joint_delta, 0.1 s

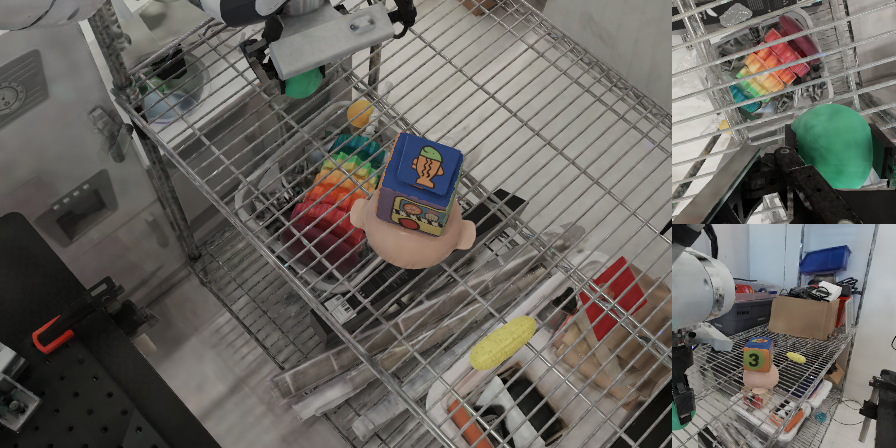R joints 27 61 -12 -73 15 133 -64, 706 235 45, 1 1 -100, -96 26 -1, 52. Camera 342 -249 852, 29 33 -90, 75 -66 0

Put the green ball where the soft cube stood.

R508470494458495503499460
